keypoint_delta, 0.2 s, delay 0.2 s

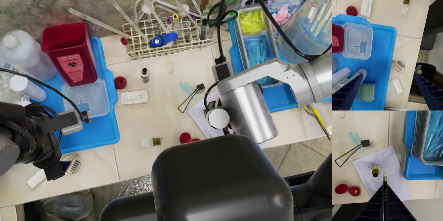R 159 844 149, 5 97 22, 96 -10 25, 7. L -244 792 66, 22 97 9, 38 0 -93, 102. Camera 950, 0 98 17, 100 0 0

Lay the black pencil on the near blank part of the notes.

R513545499514499501502500495 L500500500502500496498500504
